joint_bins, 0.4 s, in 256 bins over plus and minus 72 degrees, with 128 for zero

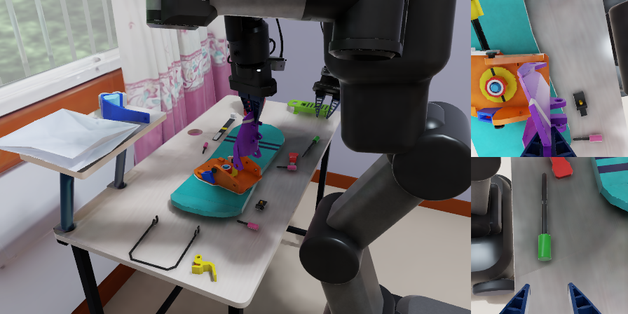R joints 1 -85 47 -68 25 -64 -55, 156 -407 73, 7 68 -73, 100 -9 1, 30. L joints -93 44 -81 -121 -93 -69 -84, 246 5 213, -4 -16 -99, -97 24 0, 4. Camera -64 816 601, 35 -79 -50, -91 -41 0

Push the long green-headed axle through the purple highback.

127 131 129 126 130 133 129 72 128 128 128 128 128 128 128 0
